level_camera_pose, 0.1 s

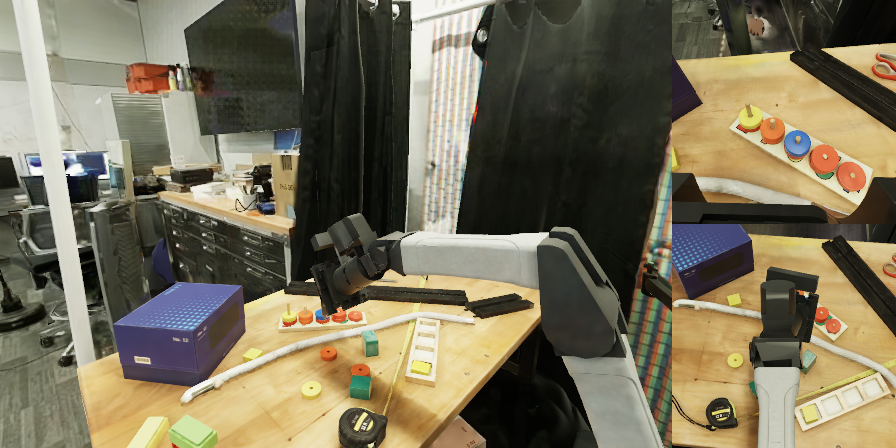R -14 363 640, -43 59 68, 84 -2 54, 48. Camera 447, -1 25 97, 100 4 0
R496591410457559568584498554048

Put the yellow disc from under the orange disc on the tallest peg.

R493593400448555565578499563047
